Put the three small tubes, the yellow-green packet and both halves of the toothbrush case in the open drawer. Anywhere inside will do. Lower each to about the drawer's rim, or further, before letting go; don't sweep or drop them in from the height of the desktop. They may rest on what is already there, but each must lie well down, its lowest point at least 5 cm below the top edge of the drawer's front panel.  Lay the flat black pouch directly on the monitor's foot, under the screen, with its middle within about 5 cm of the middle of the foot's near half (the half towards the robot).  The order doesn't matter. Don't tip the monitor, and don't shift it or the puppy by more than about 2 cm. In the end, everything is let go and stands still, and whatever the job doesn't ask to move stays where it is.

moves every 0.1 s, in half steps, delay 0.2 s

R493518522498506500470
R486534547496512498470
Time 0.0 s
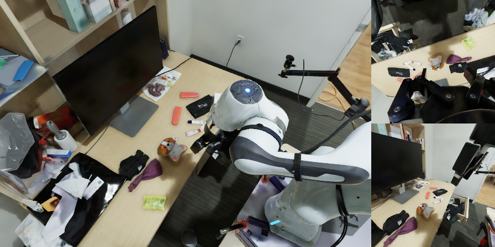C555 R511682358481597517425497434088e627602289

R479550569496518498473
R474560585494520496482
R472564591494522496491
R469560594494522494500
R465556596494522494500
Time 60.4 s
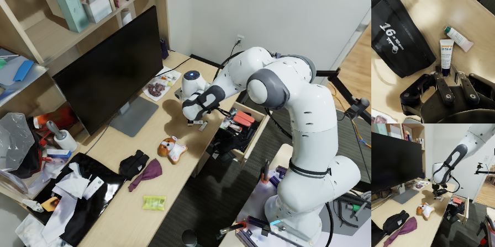C555 R500764437499600500501500400032e562621375

R502500500500500500471
R502500500500500500480
R502500500500500500482
R502500500500500500482
R502500500498500500482
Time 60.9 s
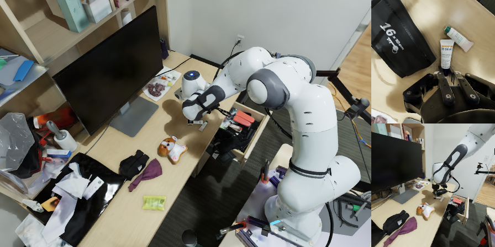C555 R500764437499600501501501400018e562620375

hold
R502470500498506500490
R504440500498510500490
R528420505498516500490
R554410505496518498490
R580430504496520498490
R596456503494520498490
R602480501494518498490
R602494501492518500490
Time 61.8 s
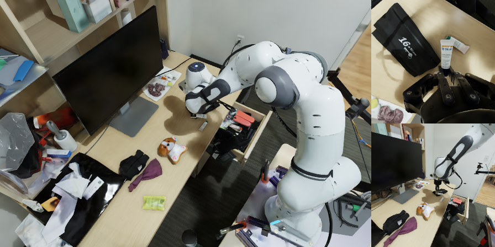C555 R508752442500600504491503400018e567614371

R596496505494516502490
R591496510494516504490
R587494512496514504490
R587494514498512506490
R585494514498512506490
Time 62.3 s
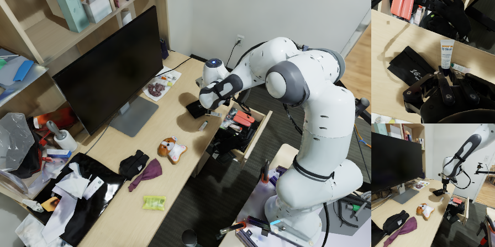C555 R528753445502600501479502402018e574610370

R587494514498512506490
R587494516498512506490
R587494516498512506490
R585494518498512506490
R585494518498512504490
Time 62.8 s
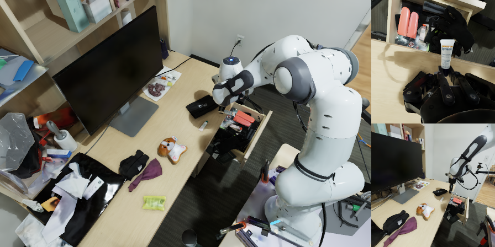C555 R544753448502600501470502405018e579609370

R583500518498512504490
R581504518498512506490
R575522516498512506490
R569540517500512506490
R549566516500512506490
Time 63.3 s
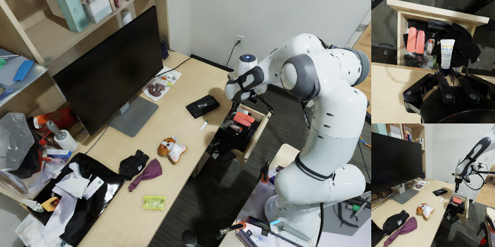C555 R563754452503600501460502408018e585608371

R533586512498512506490
R511602511498514506490
R499608512498516506490
R491610516500516506490
R487612521500516504490
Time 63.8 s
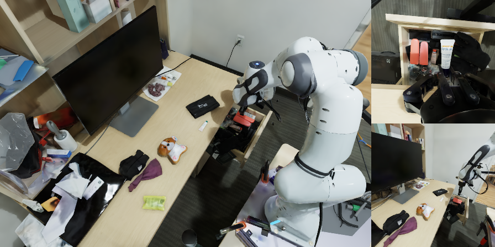C555 R573766452502600501452502412018e587615377

R487612523500512504490
R487612523500508504490
R487608523500506504490
R489598523
R489584523
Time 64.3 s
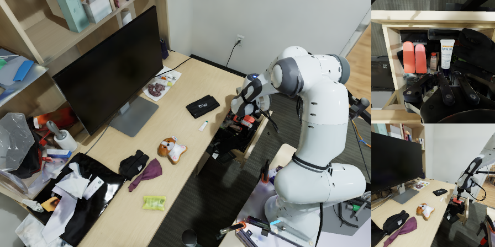C555 R573783452501600501447501415018e586625386

R489560523
R489550523
R491542520
R491540518
R491540516
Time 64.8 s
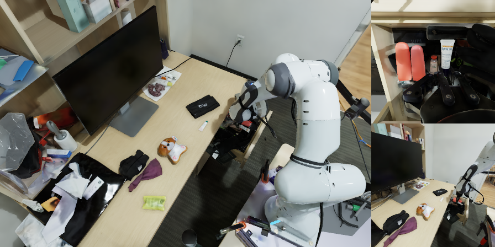C555 R573794452500600500447500415018e585635391

R491538516
R491532516
R491530516
R493530514
R493532514
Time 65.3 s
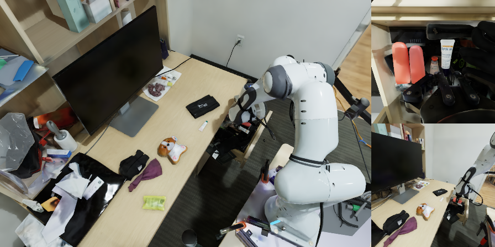C555 R573799453500600500447500415018e585638393

R493528514
R493524514
R491518514
R491516514
R493514510
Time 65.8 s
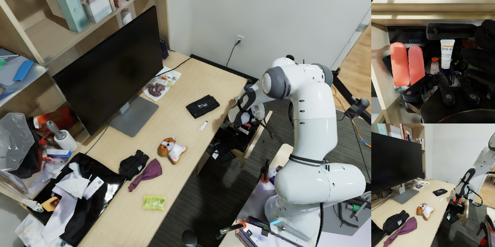C555 R573801453500600500447500415018e585641394

R494510506
R498506504
hold
hold
R502496498
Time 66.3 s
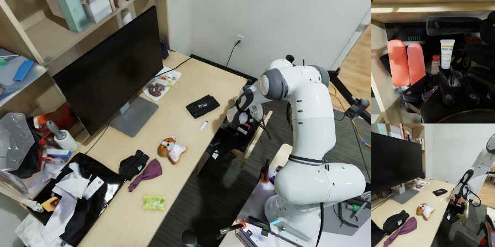C555 R571803454500600501445500416018e584643394

R502496496
R502496496
R502496496
R502496496
R502496496
R500496496
R500496496498500500520
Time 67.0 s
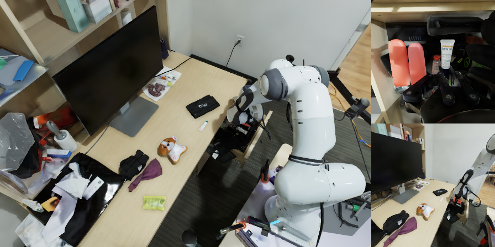C555 R572803455500600501445501416018e584643395

R500496496498500500520
R500496496498500500520
R500496496498500500513
R500496496
R500496496
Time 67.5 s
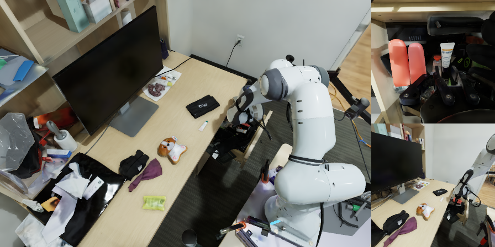C555 R572803455500600501446501416038e584643395

R500496496
R500498496
R500498496
hold
hold
hold
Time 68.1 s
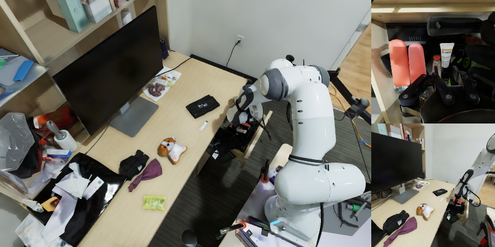C555 R572803455500600500446500416039e584643394

R502470498
R504440498
R508394496
R510358492
R509352490500514500500
R509358486500528500500
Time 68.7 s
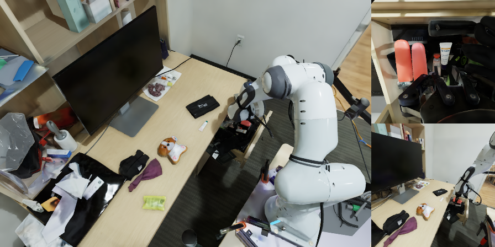C555 R572793455500600500446500416039e585635391

R507376482500542500500
R505392482500552500500
R497402482500558498500
R491404482500560498500
R473412479502562496500
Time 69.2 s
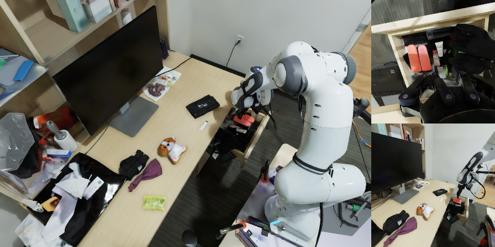C555 R574771454499600500431499428039e586618380

R457418476502562496500
R438436471502562496500
R426452470502562498500
R420474468502562498500
R420488470502562498500
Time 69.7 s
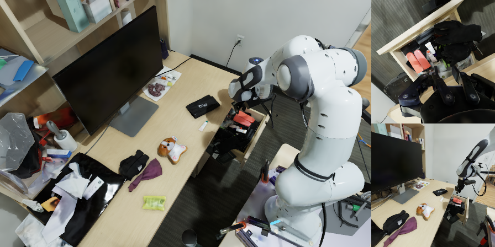C555 R565755449499600500408499461039e581608369

R421498472502562496500
R419502474502562496500
R419502478502562498500
R417502478502564498500
R417502480502564498500
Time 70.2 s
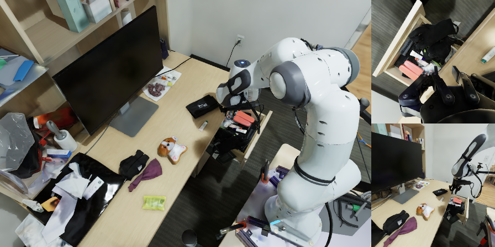C555 R548754442500600499400500496039e573606364

R417502480502564496500
R421504482502560496500
R429504487502554496500
R442504495504546498500
R452504502504540498500
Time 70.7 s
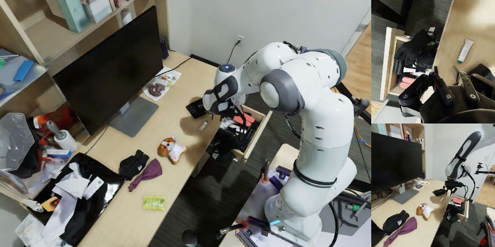C555 R532754435500600499405500531039e566606361

R460506508504534498500
R467506514502528496500
R471506515502524496500
R473508517502522496500
R479510519504516498500
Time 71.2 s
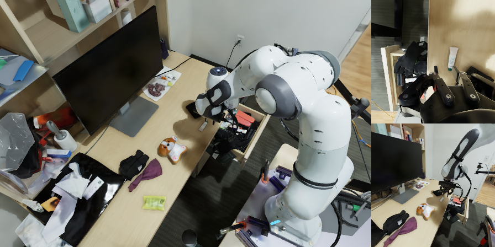C555 R526753432500600499412500547039e563606358

R479510519504516498500
R479512519504516498500
R475512519504518496500
R477512519504514496500
R481512521502510496500
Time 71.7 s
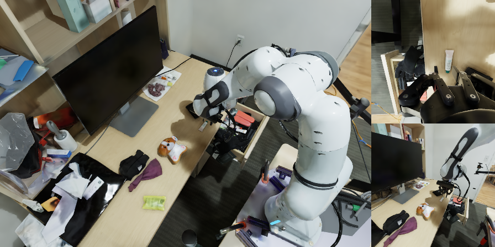C555 R523753430500600499416500554039e561606357

R487512523502508498500
R491512526502508498500
R493512526502506498500
R493512524504506496500
R493512520502504496500
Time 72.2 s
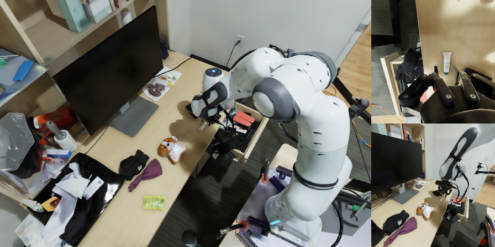C555 R521753430499600499417500556039e560606357

R495510512
R496506508
R500500504
hold
R504496498
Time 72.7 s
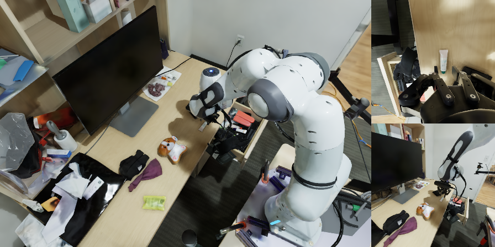C555 R520755433501600500419501558039e558608359

R504496498
R504496498
R504496498
R502496496
R502496496
R502496496
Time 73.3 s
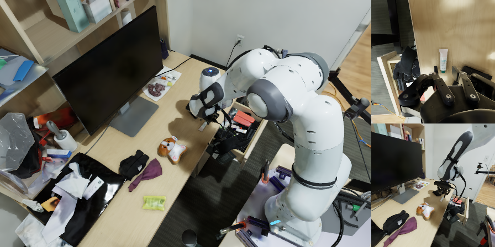C555 R520755433501600500418501558039e558609359

R502496496
R498510492500498502493
R496520490500496502493
R493528488500496502495
R492534490
R492532494502494502500
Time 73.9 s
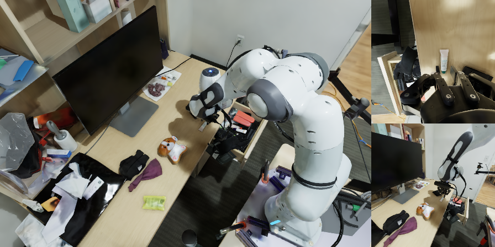C555 R520756432502600499418502557031e558609359

R492534500502496502500
R492534504504496504500
R492534508504496504500
R493534510504496504500
R493532510504496504500
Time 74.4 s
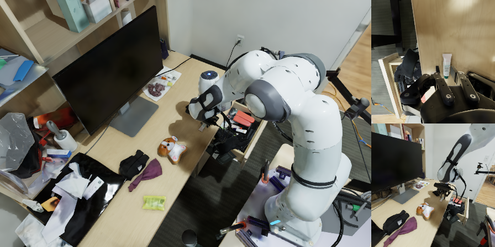C555 R520759430503600498418503557031e557610360

R491526512504496504500
R491522512504496506500
R489518513504496506500
R489516513504498506500
R491516512504498506500
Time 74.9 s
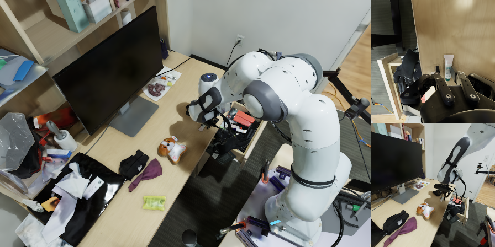C555 R520761430503600498417504556031e556611361

R491516512504498506500
R493516510
R494512506
R496506506
R496500504
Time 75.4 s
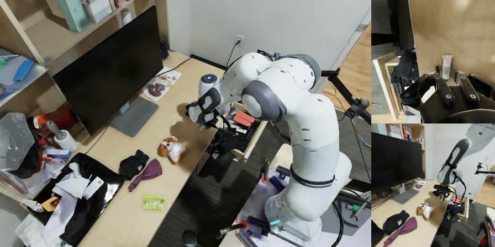C555 R520763431501600500417501556031e555612362

R496496502
R498496500
hold
hold
hold
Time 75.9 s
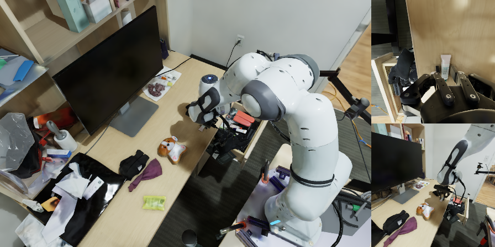C555 R519763432500600500417500556031e555613362

R502500498500500498469
R502504498500500498469
R502504498500500498471
R502504498500500498481
R502504498500500498485
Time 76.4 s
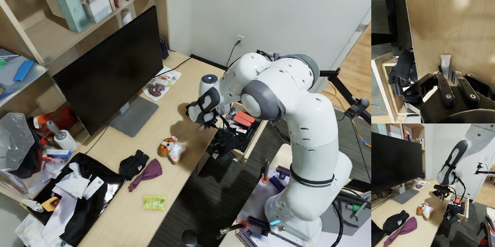C555 R519763432500600500417500556016e555613362

R502504498500500498485
R502504498500500498485
hold
hold
hold
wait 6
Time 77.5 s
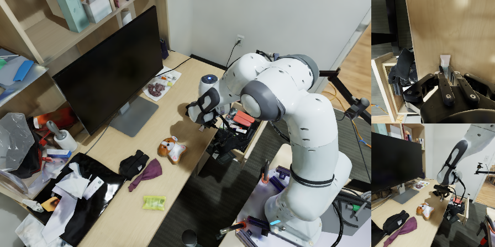C555 R519763432501600501417500555016e555613362

hold
R502474498500484500490
R504444500500468500490
R522422507498454500490
R541404514498446502490
R567412525498444504490
R589430528498444504490
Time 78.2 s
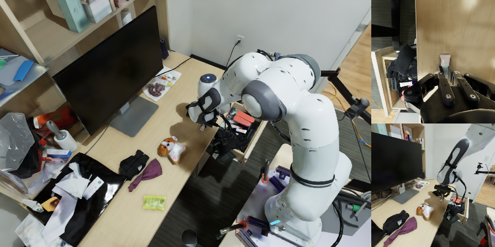C555 R520760433503600501408502540016e557611362

R599452525498444504490
R599466521498442504490
R595472521498442504490
R591474524500440504490
R589472526500440504490
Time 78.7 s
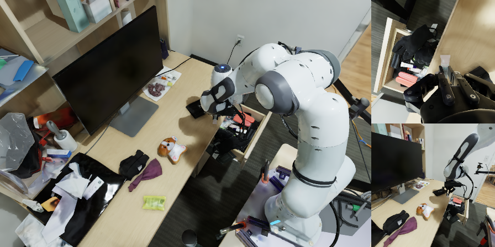C555 R535755439503600500401503511016e565608362

R587472528502440506490
R587472528502442506490
R588474530502442506490
R586484530504442506490
R584496532504440506490
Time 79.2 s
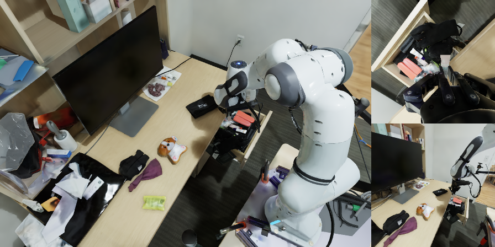C555 R553756444503600498403502476016e573608367

R570520531504440506490
R560542529506440504490
R537564528506442504490
R519576527506442504490
R503582528506442506490
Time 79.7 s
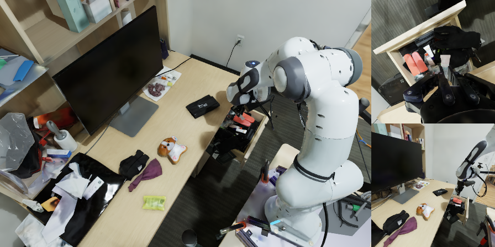C555 R568761447502600498417500444016e580610372

R497584530506442506490
R495584530506452506490
R496582532506464506490
R496582534508476506490
R496576534508486506490
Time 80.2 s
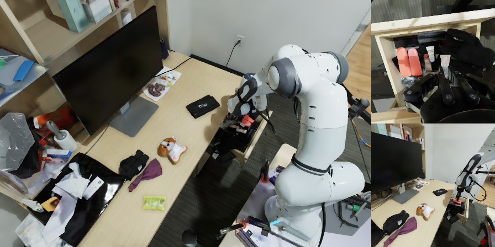C555 R570781446503600497441499420016e581622383

R496552534508490506490
R498542536508494506490
R498530536508494506490
R498524536508496506490
R500518536508496506490
